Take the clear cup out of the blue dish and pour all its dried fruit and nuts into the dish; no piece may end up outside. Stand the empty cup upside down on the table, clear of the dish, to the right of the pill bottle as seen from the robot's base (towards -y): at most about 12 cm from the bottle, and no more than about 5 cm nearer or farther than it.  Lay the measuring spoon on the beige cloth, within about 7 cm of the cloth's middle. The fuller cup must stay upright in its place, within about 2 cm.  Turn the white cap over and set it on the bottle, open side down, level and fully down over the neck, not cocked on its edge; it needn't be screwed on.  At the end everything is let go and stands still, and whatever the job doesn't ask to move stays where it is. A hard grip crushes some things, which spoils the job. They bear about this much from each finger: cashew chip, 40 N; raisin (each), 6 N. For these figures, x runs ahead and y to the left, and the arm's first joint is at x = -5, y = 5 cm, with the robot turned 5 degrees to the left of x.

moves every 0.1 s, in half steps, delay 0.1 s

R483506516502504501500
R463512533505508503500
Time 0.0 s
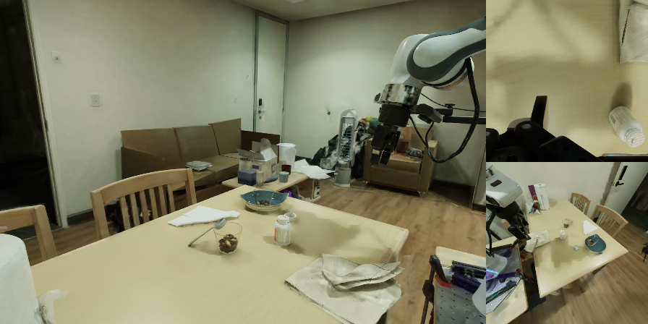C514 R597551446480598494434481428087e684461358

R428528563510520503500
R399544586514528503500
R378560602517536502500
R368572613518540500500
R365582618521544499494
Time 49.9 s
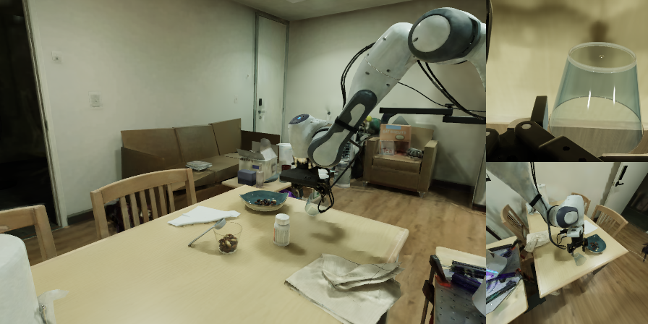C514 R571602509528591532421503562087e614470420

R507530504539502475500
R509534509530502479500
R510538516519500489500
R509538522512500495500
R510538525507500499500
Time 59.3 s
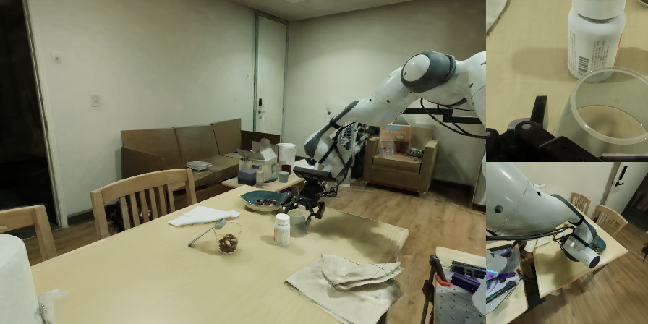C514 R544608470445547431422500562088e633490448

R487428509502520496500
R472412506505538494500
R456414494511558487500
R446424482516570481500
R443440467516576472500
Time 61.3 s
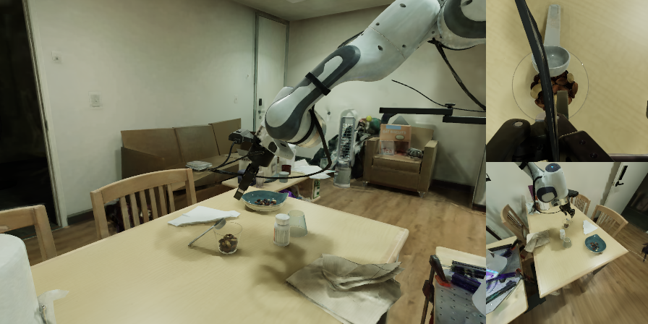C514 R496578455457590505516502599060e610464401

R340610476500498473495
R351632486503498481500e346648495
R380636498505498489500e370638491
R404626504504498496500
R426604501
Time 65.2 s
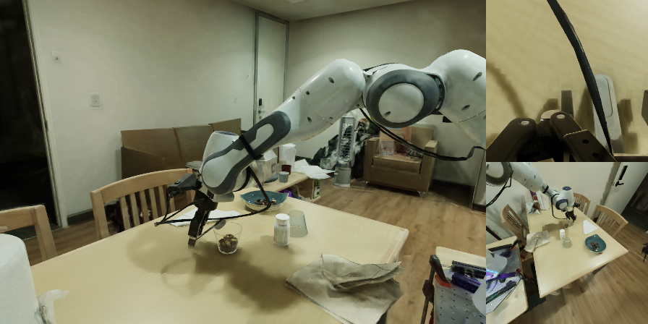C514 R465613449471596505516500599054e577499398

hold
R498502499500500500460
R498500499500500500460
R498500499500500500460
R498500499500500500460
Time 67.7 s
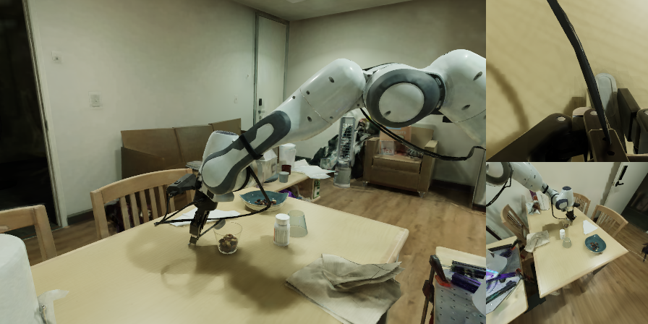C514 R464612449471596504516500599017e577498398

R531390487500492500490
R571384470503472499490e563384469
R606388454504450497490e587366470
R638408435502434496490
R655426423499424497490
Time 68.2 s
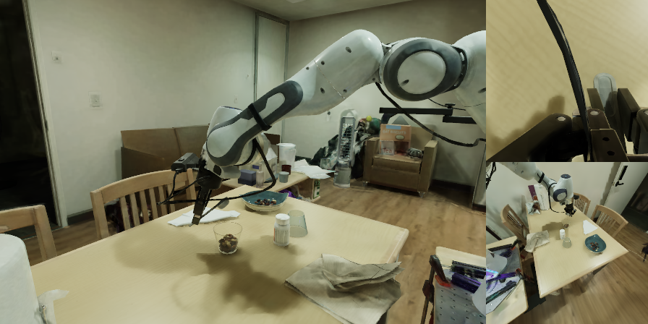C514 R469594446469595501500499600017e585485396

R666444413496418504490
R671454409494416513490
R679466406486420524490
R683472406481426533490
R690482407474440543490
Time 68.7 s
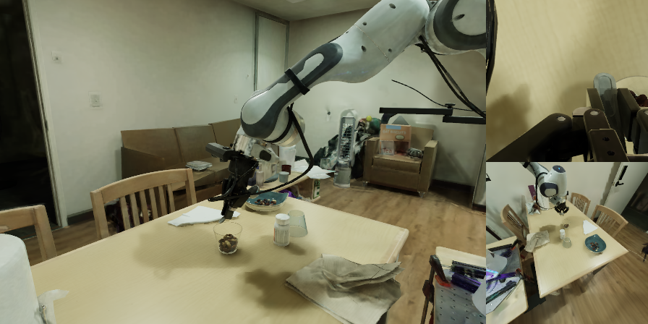C514 R493584431468593480451502587017e604466395

R691488408470452547490
R691498408463470551490
R686506410461486552490
R674518415461496552490
R663528420462502550490
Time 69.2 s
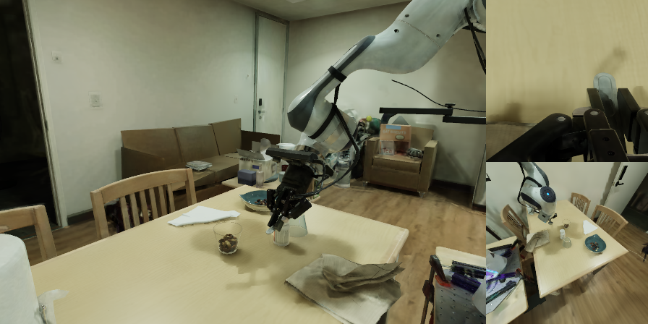C514 R525584412452571449429503571017e623456394

R637536436468504542490
R613540453474506534490
R577540471482506522490
R553542484488506514490
R536546491494506508490
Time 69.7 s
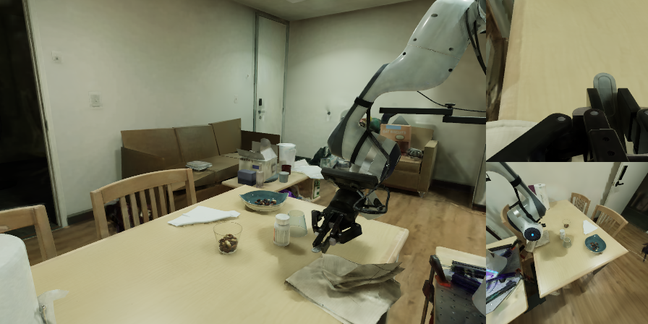C514 R548590399438546436428501570017e628455397

R529548496497506505490
R524552501499506502490
R522556504
R521556508
R518558509
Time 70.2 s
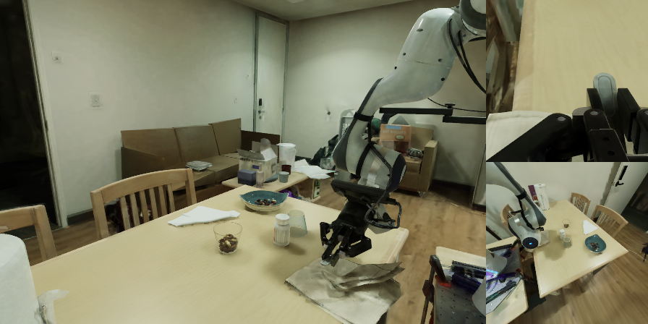C514 R552596396437542435428500569017e623457402

R514546512
R510534516
R504524518
R503518521
R501516521
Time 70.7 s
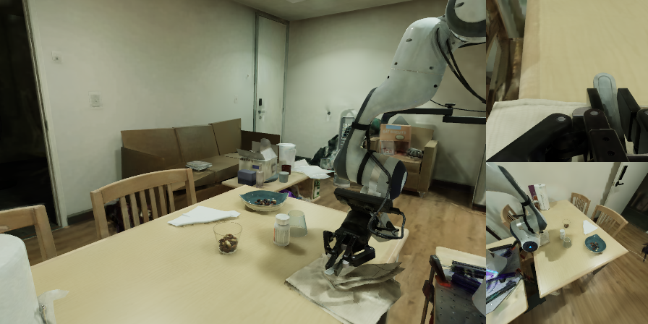C514 R554601395437542435428500570017e620460404

R504516520
R503516517
R504512511
R502508505
hold
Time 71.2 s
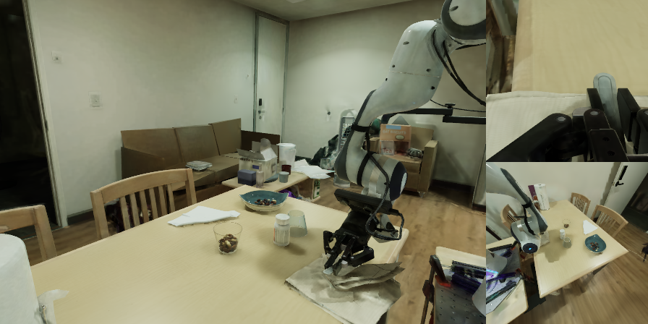C514 R554602397435542437430500571017e619460406

hold
hold
hold
hold
R499498497500500500515
R499498497500500500515
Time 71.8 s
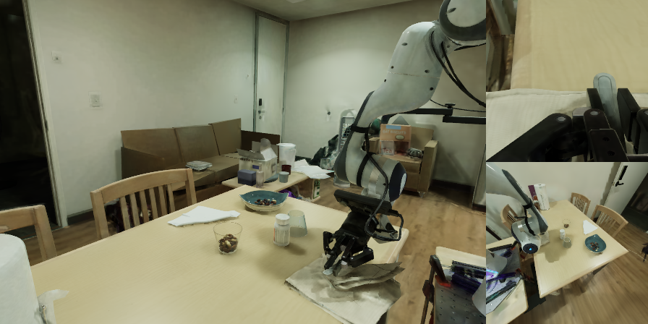C514 R554603398435543437430500572017e618461406

R499498497500500500515
R501498498500500500508
hold
hold
hold
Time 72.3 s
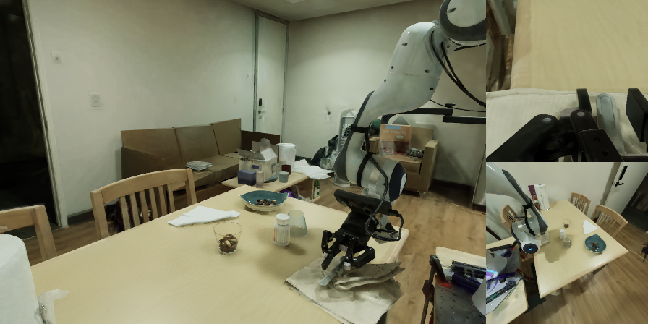C514 R554603398435543437430500572032e619460405

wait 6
R501474498
R500448500
R497426519509500491513
R496410536517498479513
R495412564533498465532
R491416585545498455523
R488428588546500453536
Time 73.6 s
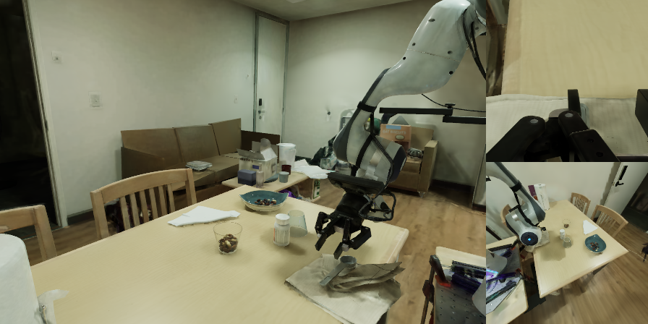C514 R552593405440554441430500571048e629455397

R485438584544500457529
R488458568535500466527
R491476554527500473519
R496494536516502481510
R499504524509500487500
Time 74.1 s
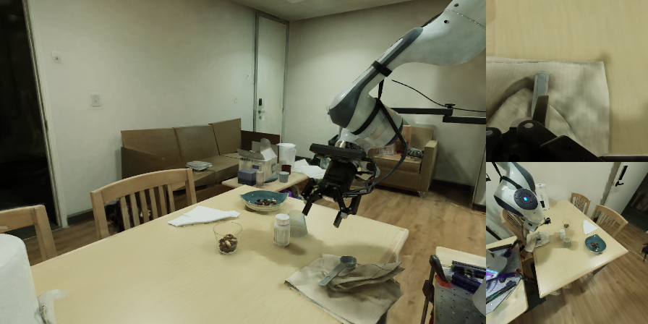C514 R550581417454576455430499571086e643450386

R499508515506500492500
R500508513505500494500
R498506513505500494500
R499506511504500493500
R496506507503498495500
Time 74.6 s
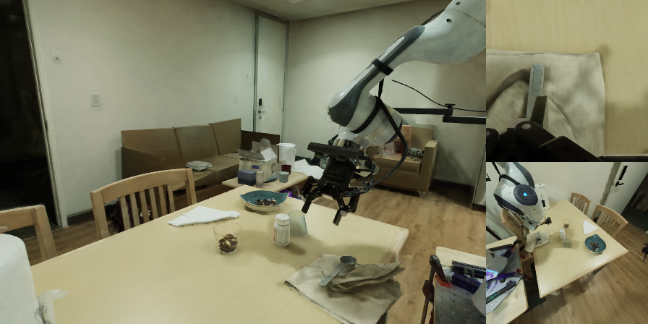C514 R550582419456579457430499572087e643450386

R496504504
R496504503
R498506504
R499506502
R499504502
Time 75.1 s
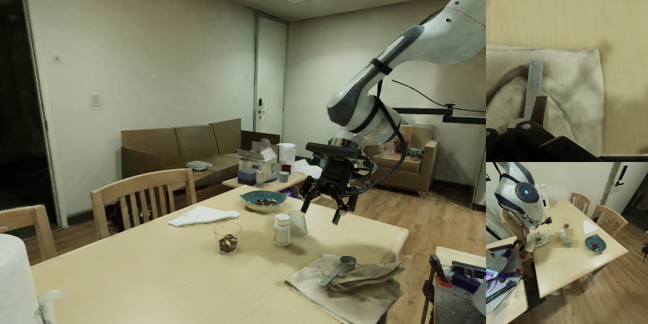C514 R550582419457580458430500571087e643451386

hold
hold
hold
hold
hold
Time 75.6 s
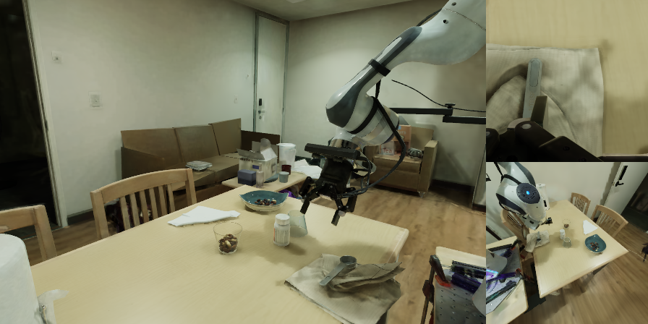C514 R550582420458580458430500571087e642451386

hold
hold
hold
hold
hold
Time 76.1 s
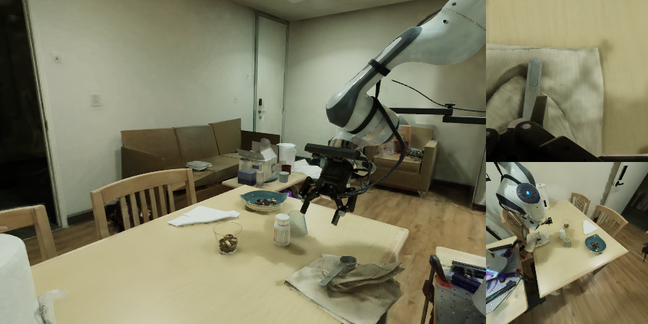C514 R550582420458580458430500571087e642451386

hold
hold
hold
hold
hold
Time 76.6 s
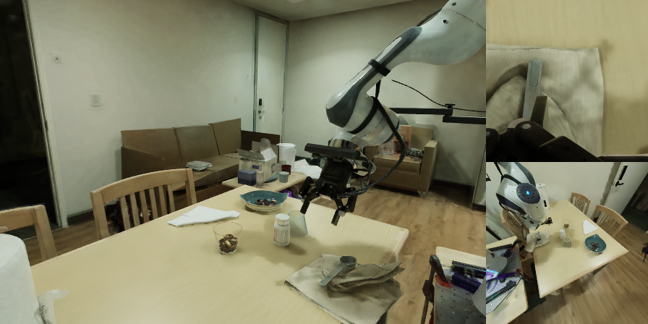C514 R550582420458580458430500571087e642451386

done
